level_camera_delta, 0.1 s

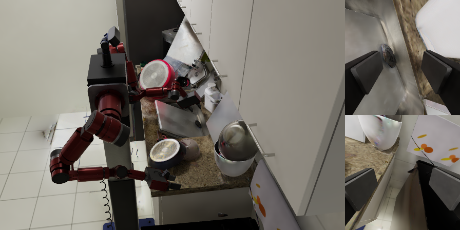R 13 1177 1134, 91 40 14, 27 -29 -92, 77. L 166 1277 1954, 52 82 24, 85 -50 -17, 56. Camera 1459, 0 56 83, 100 0 0

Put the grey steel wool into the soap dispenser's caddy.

L498511503493496501499
